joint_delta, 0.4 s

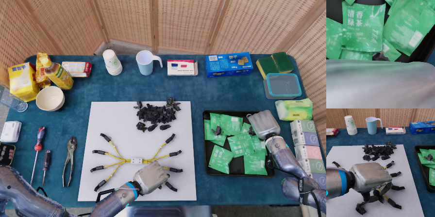R joints 33 -71 10 -78 -59 38 -41, 445 -409 54, 0 0 -100, 94 33 0, 64, tips -27 79 131, -38 135 140, -48 81 99, -53 75 77, -67 75 62. L joints -59 -97 -4 -119 37 60 71, 228 -5 58, -23 -17 -96, 61 -80 0, 9, tips -3 93 113, 16 106 141, 21 86 90, 34 80 75, 51 84 68. Camera 222 -29 840, 37 1 -93, 1 -100 0

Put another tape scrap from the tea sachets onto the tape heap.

R498456499547492502505497t500500500i500500500 L472554484528489451487491t500500500
